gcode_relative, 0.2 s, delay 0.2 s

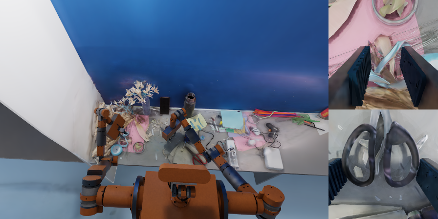R 480 31 42, 2 3 -100, 77 -64 0, 68. L 441 371 100, -12 -40 -91, -96 29 0, 29. Camera -91 47 1273, 55 3 -84, 5 -100 -1

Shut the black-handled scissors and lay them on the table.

T1 G91 G1 X-7.0 Y12.8 Z-1.7 A0.0 B0.3 C12.8 S27.2
T2 G91 G1 X0.0 Y0.0 Z0.0 A0.0 B0.0 C0.0 S28.6
